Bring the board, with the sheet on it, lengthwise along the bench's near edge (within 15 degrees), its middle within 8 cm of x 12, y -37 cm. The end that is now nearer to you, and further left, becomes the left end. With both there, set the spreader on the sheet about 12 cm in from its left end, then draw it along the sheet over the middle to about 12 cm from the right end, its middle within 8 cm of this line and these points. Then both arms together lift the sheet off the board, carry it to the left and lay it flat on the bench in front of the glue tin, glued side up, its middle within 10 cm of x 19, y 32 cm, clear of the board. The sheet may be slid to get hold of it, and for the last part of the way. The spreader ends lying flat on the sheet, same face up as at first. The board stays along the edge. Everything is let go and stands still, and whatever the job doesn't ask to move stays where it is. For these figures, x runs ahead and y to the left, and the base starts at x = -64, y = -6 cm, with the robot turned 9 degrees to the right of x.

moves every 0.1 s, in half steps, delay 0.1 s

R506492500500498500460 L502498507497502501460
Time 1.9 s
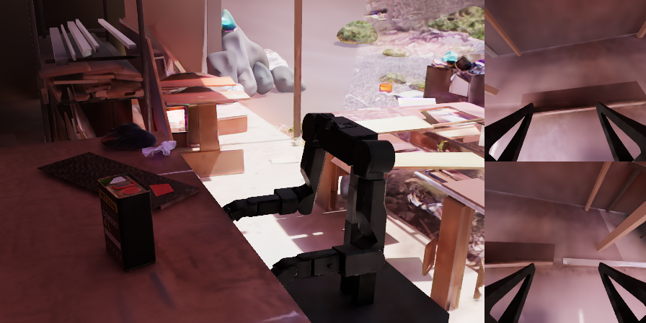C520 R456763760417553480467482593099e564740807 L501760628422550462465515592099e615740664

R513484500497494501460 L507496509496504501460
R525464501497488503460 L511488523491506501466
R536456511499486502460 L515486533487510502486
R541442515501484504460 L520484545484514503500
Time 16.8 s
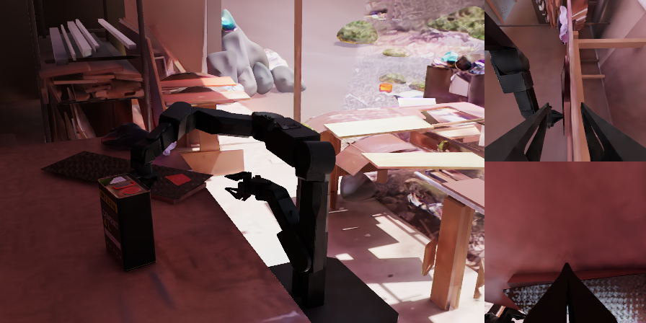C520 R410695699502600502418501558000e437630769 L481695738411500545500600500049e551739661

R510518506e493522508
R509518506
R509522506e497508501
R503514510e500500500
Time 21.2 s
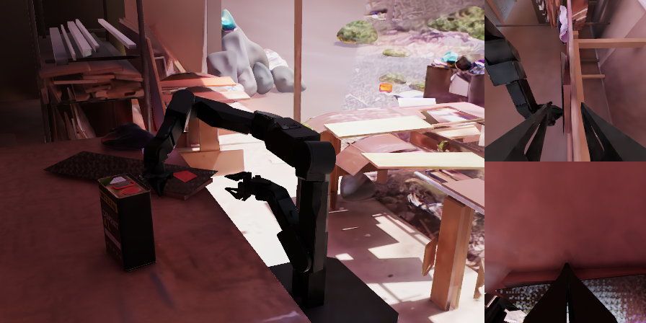C520 R421698710505600506415501552000e440620776 L481695738411500545500600500049e551739661

R512512524505500498500
R511512522507498499500
R508512518507498499500
R507512516505500498500
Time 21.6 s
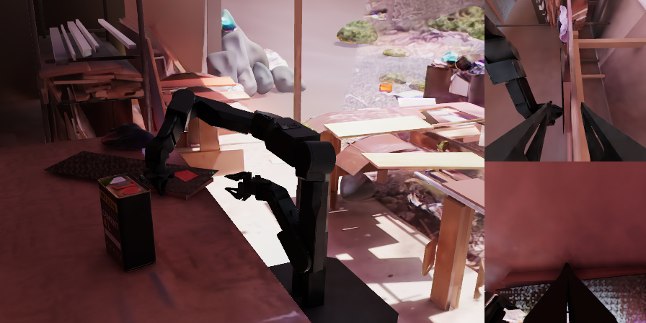C520 R422698711505600506414501552000e440619777 L481695738411500545500600500049e551739661

R507512516505500498500
R507512516505500498500
R507512516505500498500
R507512516505500498500
R507512516505498498500
R507512516505498498500
R506512517507500499500
R506512517507500499500
R507512516505498498500
R507512516505500498500
R500506504 L490502503
R496502494504504500500 L478502506
R473494476501512503500 L457504515
R449486460497516503500 L439506523
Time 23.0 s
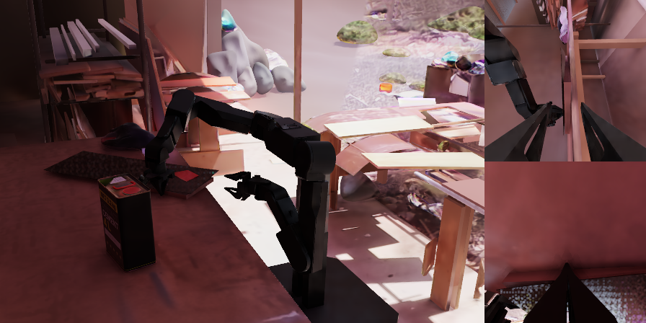C520 R420697711506600507416501554000e440620776 L478695739411499546499600501049e549739662

R433486462494516504500 L440508521
R424494475496514505500 L450510516
R436498487497512503500 L465508512
R436500487498512504500 L471506512e472496504
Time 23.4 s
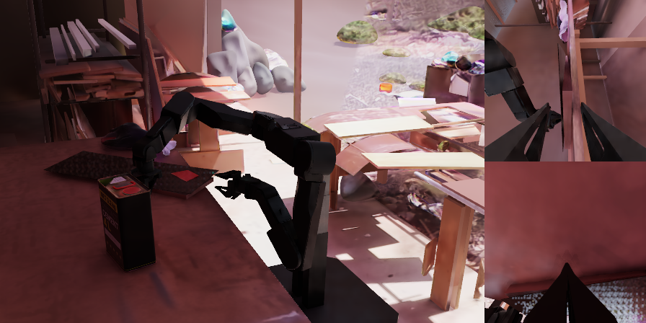C520 R408696707505600504422501562000e439622771 L469696742411499545499600500049e542739666

R434502486498510504500 L473504513e472494504
R434502486498510504500 L474504511
R444504488498510504500 L479504513
R451506487498510504500 L482504512
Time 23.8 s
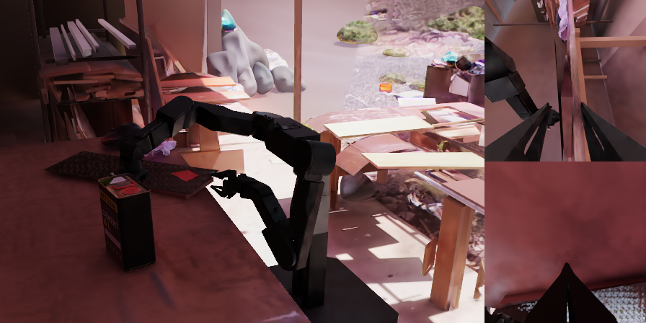C520 R396696706503600502425501567000e439625766 L465696744411499545499600500049e538738667

R463506485499506502500 L483504510
R469506485499506502500 L486504507
R475504488 L489504506
R482504491 L490502504
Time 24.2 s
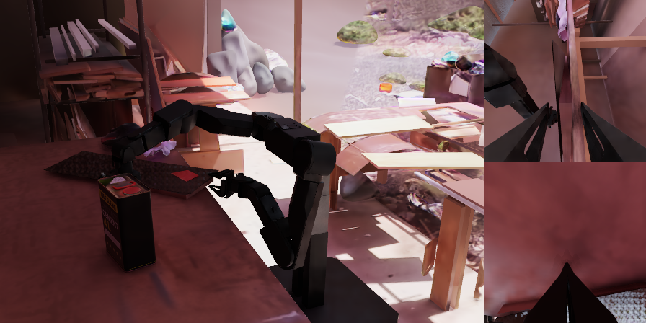C520 R390696705503600501428501569000e439628762 L464696745411499545499600500049e536738668

R487506488499502502500 L490502504
R488508487 L490500504
R488508487500502500500 L490500504
R488508487 L490500504
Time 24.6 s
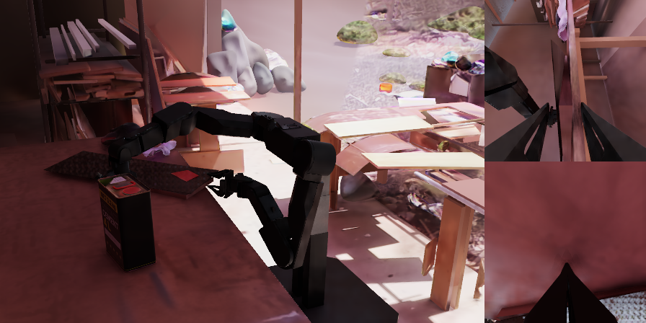C520 R387697704502600500429501570000e439629760 L463696746411499545499600500049e536738668

R490506487 L490502504
R496506490 L492504503
R499504491 L492502503
R503504493 L493502501
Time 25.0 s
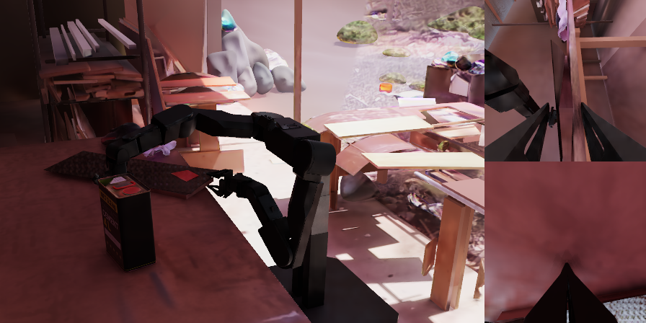C520 R385697703502600500429501571000e439631758 L462696746411499545499600500049e535738669

R503504493 L493502501
R504504491 L495502502
R504504491 L496500500
R503504493
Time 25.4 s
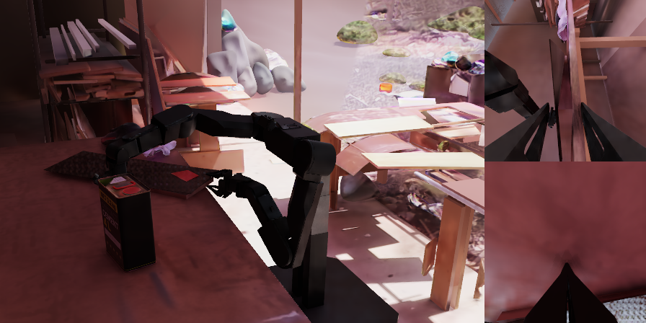C520 R386698703502600500429501570000e439631758 L462696746411500545500600500049e535738669

R502502496
hold
hold
L502502501500502500460
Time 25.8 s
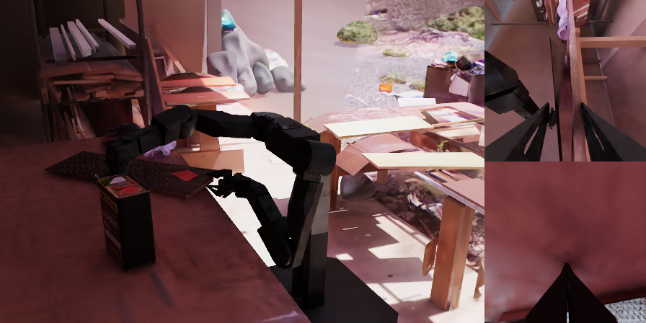C520 R386698702502600500429501570000e439631757 L461696746411499545500600500049e535738669

L502502501500502500460
L499502497498500499466
L501500498499500502483
L501498498499500502483
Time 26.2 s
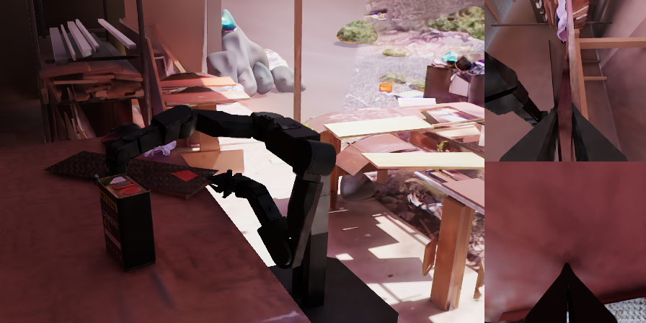C520 R386698702502600500429501570000e439631757 L461696746411500546500600500018e535737668

L501500498500500500483
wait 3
L501498498
L504500491
L504500484
L510500470
L517502457
L525500443
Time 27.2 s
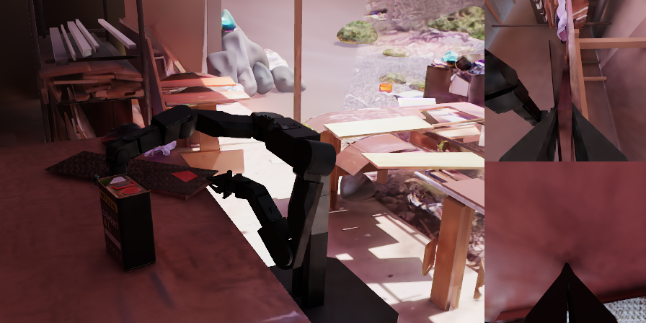C520 R386698703502600500429501570000e439631757 L462696743412500547500600500018e537737664

L527500433
L530500426500498500490
L533500423e555480421
L532502420500498500490e559474418
